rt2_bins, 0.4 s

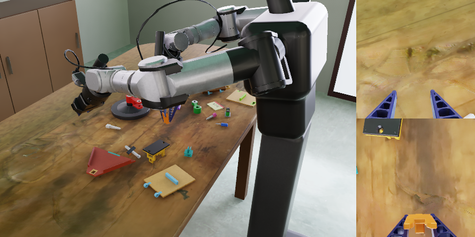R 356 102 72, -16 49 -86, 98 -1 -18, 24. L 643 230 90, 67 -24 -70, -34 -94 0, 37. Camera -241 1130 788, 40 -76 -51, -88 -47 0

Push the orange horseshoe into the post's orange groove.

0 139 105 142 117 157 76 255 128 128 128 128 128 128 164
